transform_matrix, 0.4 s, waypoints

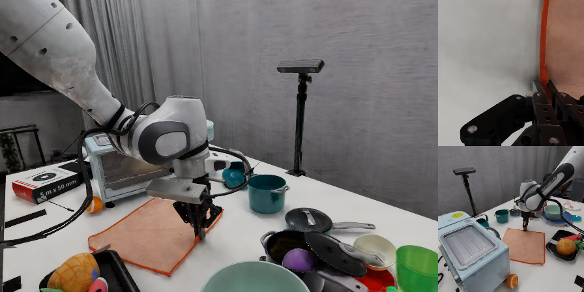R 652 45 18, 0 0 -100, -46 89 0, 9. Camera 367 -489 430, 54 79 -29, 81 -58 -7
matrix: -0.887 -0.461 -0.005 0.652 -0.461 0.887 -0.004 0.045 0.006 -0.001 -1.000 0.018; gripper: 0.009

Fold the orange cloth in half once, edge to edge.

matrix: -0.887 -0.461 -0.004 0.652 -0.461 0.887 0.009 0.044 -0.001 0.009 -1.000 0.018; gripper: 0.000
